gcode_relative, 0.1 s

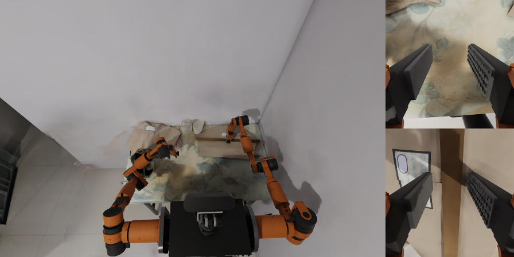R 670 -225 64, 20 -2 -98, -97 10 -21, 41. L 480 189 178, 19 -8 -98, -1 -100 8, 41. Camera -93 35 1338, 57 1 -82, -3 -100 -3

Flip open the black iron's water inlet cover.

T1 G91 G1 X0.0 Y0.0 Z0.0 A0.0 B0.0 C0.0 S42.5
T2 G91 G1 X0.0 Y0.0 Z0.0 A0.0 B0.0 C0.0 S42.5
